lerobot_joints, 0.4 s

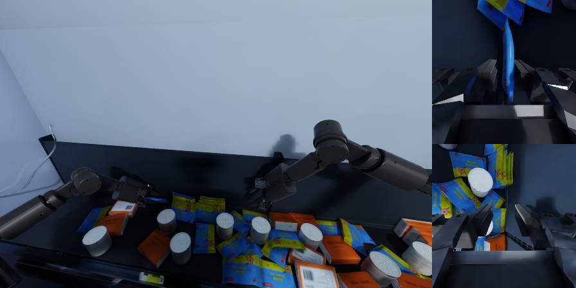R joints -2 62 21 -101 74 84 -16, 540 -156 205, 42 32 -85, 91 -12 41, 38. L joints -127 -59 131 -95 -49 66 66, 673 317 59, 46 -41 -79, -83 12 -54, 28. Torso joints 285. Base. Camera 107 -1 653, 90 -1 -44, 0 -100 1
{"right_j1.pos": -1.5, "right_j2.pos": 61.7, "right_j3.pos": 21.1, "right_j4.pos": -101.1, "right_j5.pos": 74.4, "right_j6.pos": 83.7, "right_j7.pos": -16.4, "right_grip.pos": 49, "left_j1.pos": -126.7, "left_j2.pos": -58.7, "left_j3.pos": 130.5, "left_j4.pos": -94.9, "left_j5.pos": -49.5, "left_j6.pos": 66.0, "left_j7.pos": 66.4, "left_grip.pos": 36, "t1.pos": 284.6, "forward.pos": 0.0, "left.pos": 0.0, "turn_left.pos": 0.0}

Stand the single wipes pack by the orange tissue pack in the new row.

{"right_j1.pos": -1.5, "right_j2.pos": 61.7, "right_j3.pos": 21.1, "right_j4.pos": -101.1, "right_j5.pos": 74.4, "right_j6.pos": 83.7, "right_j7.pos": -16.4, "right_grip.pos": 52, "left_j1.pos": -129.4, "left_j2.pos": -59.8, "left_j3.pos": 131.5, "left_j4.pos": -92.9, "left_j5.pos": -50.5, "left_j6.pos": 68.7, "left_j7.pos": 65.9, "left_grip.pos": 14, "t1.pos": 284.6, "forward.pos": 0.0, "left.pos": 0.0, "turn_left.pos": 0.0}
